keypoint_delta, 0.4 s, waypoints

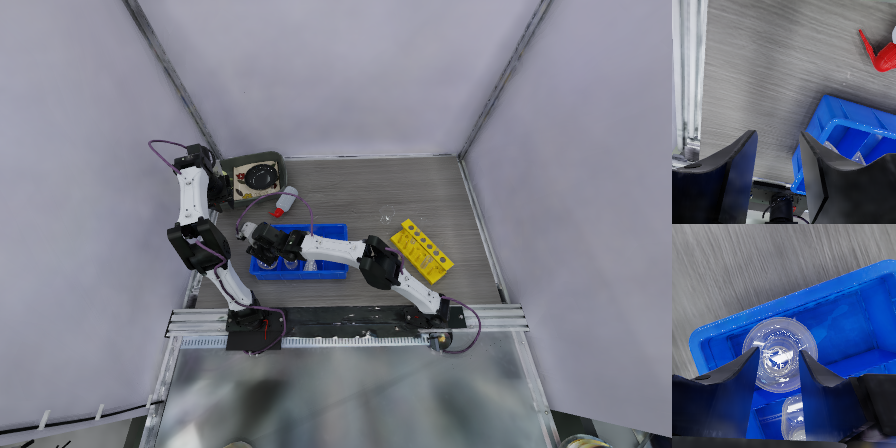R -284 869 375, -70 66 26, 35 0 94, 35. L -418 779 523, -9 96 25, 95 1 30, 37. Camera 966, -2 87 50, 100 3 0

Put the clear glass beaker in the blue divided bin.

R501506501509496535484496469 L500500501504500500496500497
